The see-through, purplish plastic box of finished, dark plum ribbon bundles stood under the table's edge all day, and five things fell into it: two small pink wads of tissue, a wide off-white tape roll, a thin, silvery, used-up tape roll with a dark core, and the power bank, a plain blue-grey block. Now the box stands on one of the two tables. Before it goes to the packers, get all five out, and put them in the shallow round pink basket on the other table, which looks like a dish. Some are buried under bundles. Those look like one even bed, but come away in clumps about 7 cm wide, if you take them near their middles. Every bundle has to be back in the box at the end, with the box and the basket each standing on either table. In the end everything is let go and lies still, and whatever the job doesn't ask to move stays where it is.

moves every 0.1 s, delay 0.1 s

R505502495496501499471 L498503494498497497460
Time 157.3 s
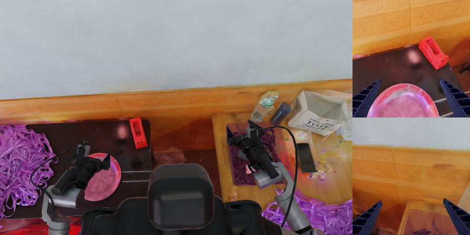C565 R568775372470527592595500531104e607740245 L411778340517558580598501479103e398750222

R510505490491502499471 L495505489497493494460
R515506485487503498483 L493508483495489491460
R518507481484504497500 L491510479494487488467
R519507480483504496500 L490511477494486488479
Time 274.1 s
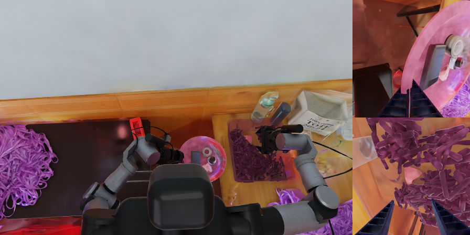C565 R600811364486592537492536407063e613724276 L507815335555583507582444511004e424765285

R498500499493549520500
R498502502494530510500
R498503505495511500500e496507510
R496505509493507496500e492509519
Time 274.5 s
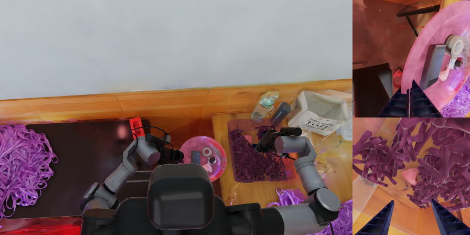C565 R600811364488593536438521425063e614724275 L507815335555583507582444511004e424765285

R496505510493507496500
R496503508496504497500
R497504505496504498500
R498505505495505498500
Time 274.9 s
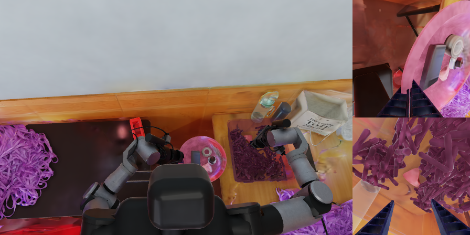C565 R599813368495596529432518429063e610727282 L507815335555583507582444511004e424765285

R497504506495505497500
R498503505496504497500
R498503505496503498500
R499504505495504498500
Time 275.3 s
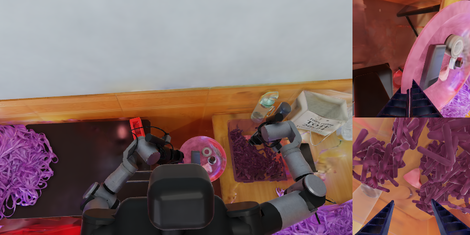C565 R598814370501597523428516432063e607729287 L507815335555583507582444511004e424765285

R499503503497503498500
hold
hold
hold
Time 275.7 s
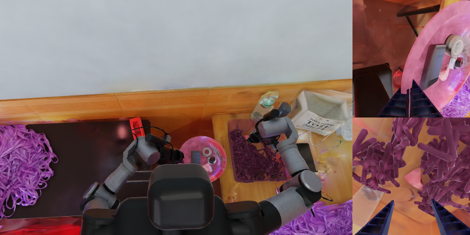C565 R598815371503598520426516435063e605730291 L507815335555583507582444511004e424765285

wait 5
R501508501498499503495
R503516503496499505495
R504522505496501505500
R503521505497501504500
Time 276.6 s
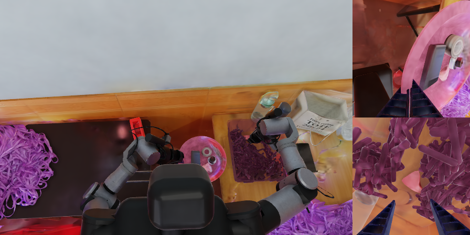C565 R598819372499599516427510432059e602732294 L507815335555583507582444511004e424765285

R502519504498500503500
R501511504
R500509503
R499509503
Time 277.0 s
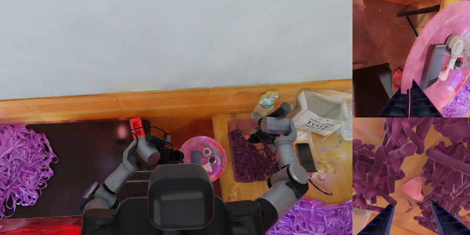C565 R599825373496599514427506432059e597735299 L507815335555583507582444511004e424765285

R500510502
R500508502
R500507502
R500507502
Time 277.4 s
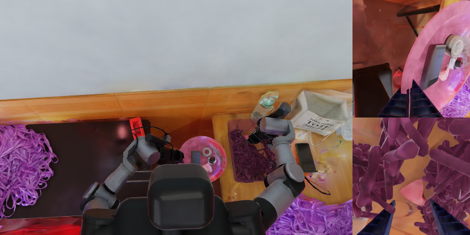C565 R598829373495599514427506432059e595736300 L507815335555583507582444511004e424765285

R500507502
R499506502
R498503501
R498501501
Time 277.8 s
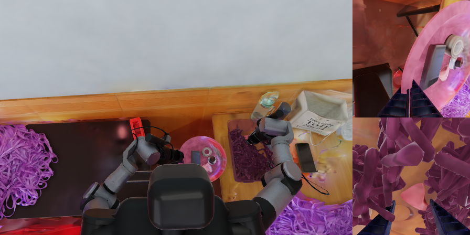C565 R599831374496599514427506432059e593737301 L507815335555583507582444511004e424765285

R498500502
R499500502
hold
hold
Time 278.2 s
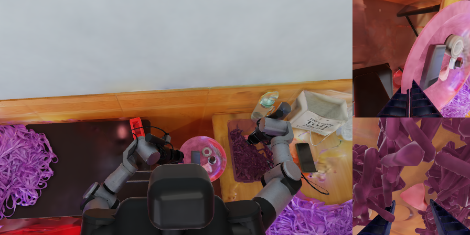C565 R599831374496599514427506432059e593737302 L507815335555583507582444511004e424765285

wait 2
R498503501
R498506501
R499507501
R500507501
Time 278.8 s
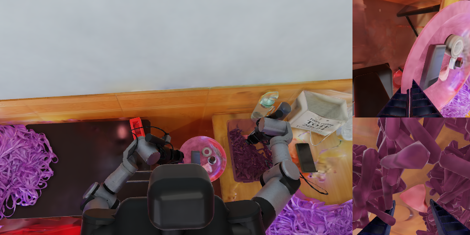C565 R598833374496599514427507432059e592737302 L507815335555583507582444511004e424765285

R500500500
R500500500
hold
hold
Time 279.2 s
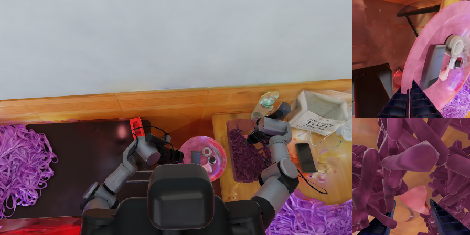C565 R598833375496599514427506432059e590738304 L507815335555583507582444511004e424765285

hold
hold
R501501500500500500492
R502501500500500500492
R502502500
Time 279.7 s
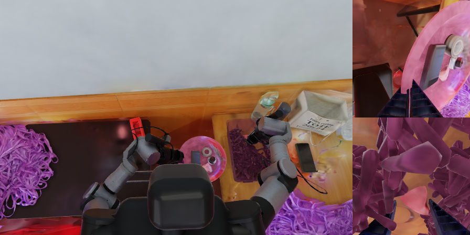C565 R598834375495599514427506432054e590738304 L507815335555583507582444511004e424765285

R502504501
R501505501
R501506500
R500505500
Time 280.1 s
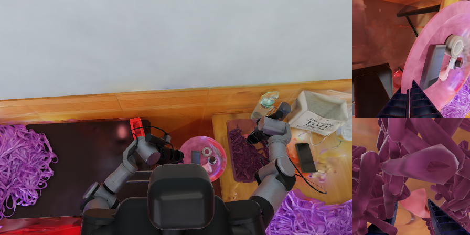C565 R599835375496599514427507432051e588738306 L507815335555583507582444511004e424765285

R500504500
R500503499
R500500500
hold
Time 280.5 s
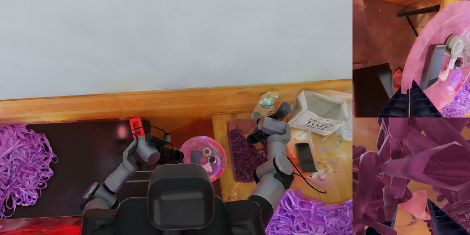C565 R599836376495599514427506432051e586738307 L507815335555583507582444511004e424765285

R500499500
R500500499
R500501499
R501502499
R501503500
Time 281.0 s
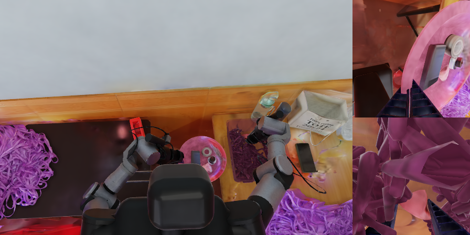C565 R599836376495599514427506432051e586738307 L507815335555583507582444511004e424765285

R501504499
R500500500
hold
R500500499
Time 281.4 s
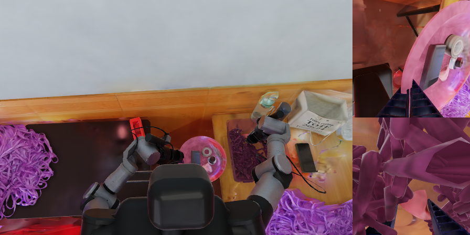C565 R599836376495599514427506432051e585737308 L507815335555583507582444511004e424765285

hold
R501499499
hold
R501500499500500500460
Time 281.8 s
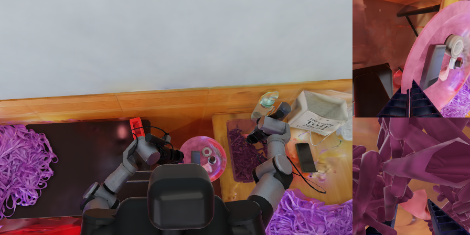C565 R599836376495599514427506432051e586738307 L507815335555583507582444511004e424765285

R501500499500500500460
R501500499500500500460
R501500499500500500460
R501500500500500500460
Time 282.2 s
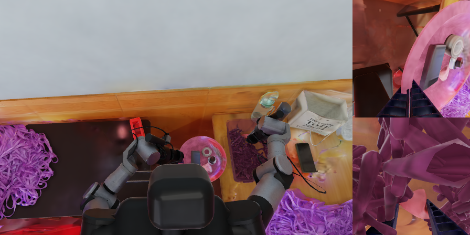C565 R599836376495599514427506432047e586738307 L507815335555583507582444511004e424765285

R502494499
R502488499
R503478498
R501471497
